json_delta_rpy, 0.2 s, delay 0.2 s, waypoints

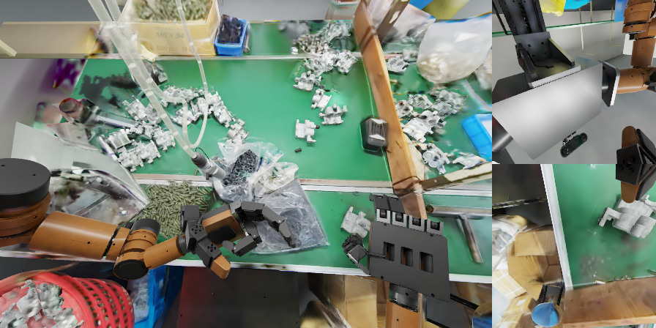R 277 -389 91, 9 -16 -98, -63 75 -18, 106, tips -93 -61 159, -144 -171 147, -122 -195 145, -38 -91 42, -19 -109 35. L 205 -42 281, -66 -38 64, 9 -89 -44, 109, tips -93 61 159, -147 175 145, -123 197 142, -37 90 43, -18 109 35. Camera 262 -51 658, 34 4 -94, 3 -100 -3

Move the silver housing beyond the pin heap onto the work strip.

{"done": true}
